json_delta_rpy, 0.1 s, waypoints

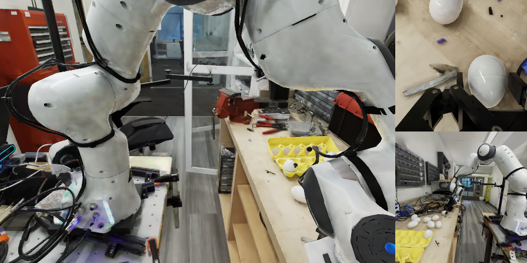R 584 -173 23, 46 45 -76, 70 -71 0, 59. Camera 207 -469 497, 4 89 -44, 100 -4 2

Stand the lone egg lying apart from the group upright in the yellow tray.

{"arm": {"position": {"x": -2.1, "y": -1.9, "z": 0.0}, "rotation": {"roll": -0.2, "pitch": -0.2, "yaw": 0.1}}}
